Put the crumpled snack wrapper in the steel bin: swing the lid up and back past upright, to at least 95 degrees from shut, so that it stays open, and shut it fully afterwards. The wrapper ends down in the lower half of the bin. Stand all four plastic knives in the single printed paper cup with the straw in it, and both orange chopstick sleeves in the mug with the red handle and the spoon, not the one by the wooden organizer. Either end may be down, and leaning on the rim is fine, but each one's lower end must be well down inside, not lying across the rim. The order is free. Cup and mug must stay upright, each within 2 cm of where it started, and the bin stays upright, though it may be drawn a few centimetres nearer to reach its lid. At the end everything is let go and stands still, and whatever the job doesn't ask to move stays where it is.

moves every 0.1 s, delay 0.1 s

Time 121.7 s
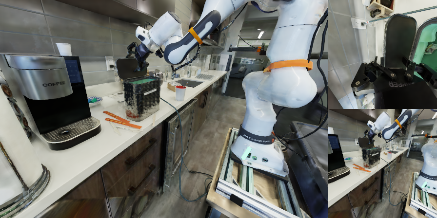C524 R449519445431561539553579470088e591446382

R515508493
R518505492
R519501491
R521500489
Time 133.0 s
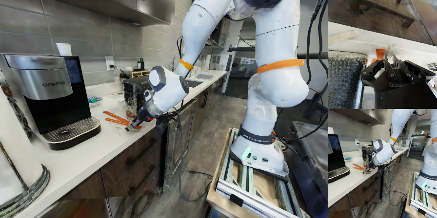C524 R459588382433571521470500404025e567454378

R500502501
R500502501
R500502501
R500502501
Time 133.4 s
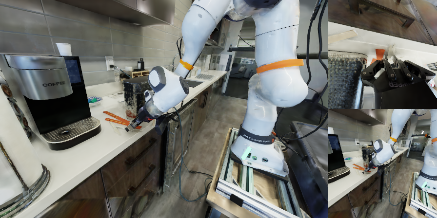C524 R459588382432570521470500405025e567455378

R501502501
R501502501
R501502500
R501502500
R501502500
R501502500499500499475
R501502500499500499475
R501502500499500499477
R501502497499500499487
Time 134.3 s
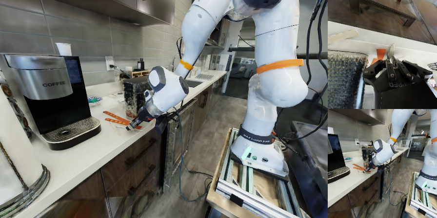C524 R459588383432570522470500405013e567455379

R502501497499500499488
R502501497499500499488
R502501497
R502501497
R502501497
R502501497
R502486497
R502471497
R501456498
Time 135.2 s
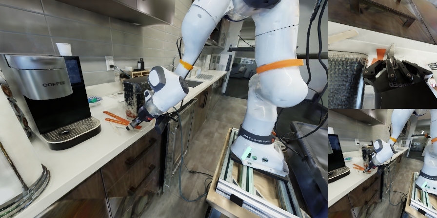C524 R459588382433571521469499405013e567454379

R501441501
R500446503503499502490
R501456503503499503490
R503471502503499503490
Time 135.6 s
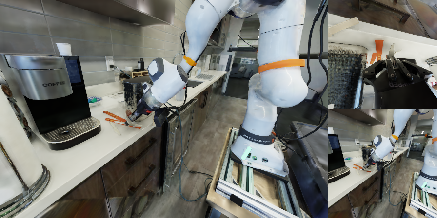C524 R458579382434573520469498405013e571452378

R505481502503499502490
R504485502503500502490
R504484502503500502490
R503484502503500502490
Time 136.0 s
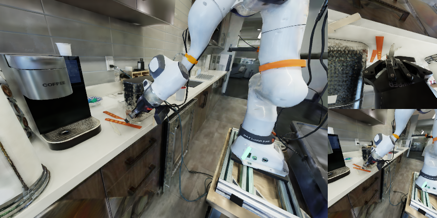C524 R459577382434572520470499405013e574451377

R502487502
R502491502
R501497502
hold
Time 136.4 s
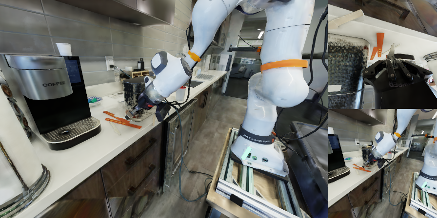C524 R460572382433571521470500404013e577449376

R498503501
R497504500
R497503500
R497503500
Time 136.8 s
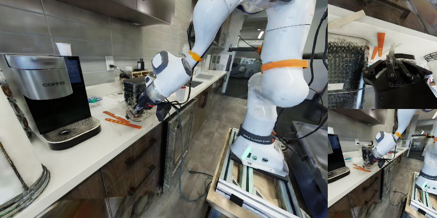C524 R460572382433571522470501405013e578449376

R498503499
R498503499
R498503499
R498503499
R498502499
